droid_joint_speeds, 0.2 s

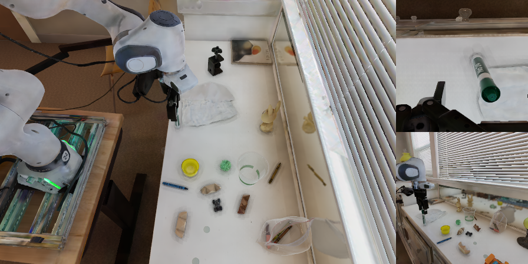R joints -9 -9 34 -147 7 139 20, 397 191 104, 0 1 -100, -2 100 1, 88. Camera 519 -329 764, -5 55 -83, 100 8 0

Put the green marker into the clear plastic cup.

[0.01, 0.00, -0.01, 0.00, -0.01, 0.00, 0.01, 0.01]
